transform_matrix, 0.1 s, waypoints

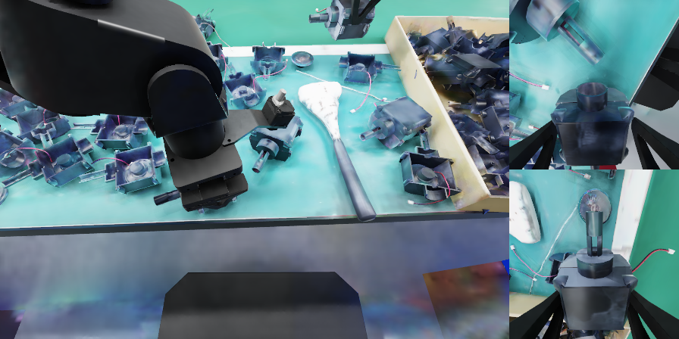R 680 -152 109, 0 0 -100, 99 14 0, 59. L 364 84 44, 0 -1 -100, -93 -36 1, 76. Base. Camera 219 27 316, 51 -1 -86, 0 -100 0
right matrix: -0.136 0.991 0.002 0.680 0.991 0.136 0.005 -0.152 0.005 0.002 -1.000 0.109; gripper: 0.059
left matrix: 0.361 -0.933 -0.005 0.364 -0.933 -0.361 -0.007 0.084 0.005 0.007 -1.000 0.044; gripper: 0.076
base: 0.000 0.000 0.000

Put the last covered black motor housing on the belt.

right matrix: -0.139 0.990 -0.008 0.680 0.990 0.139 0.007 -0.152 0.008 -0.007 -1.000 0.109; gripper: 0.018
left matrix: 0.374 -0.927 -0.004 0.364 -0.927 -0.374 -0.002 0.084 0.001 0.004 -1.000 0.044; gripper: 0.036
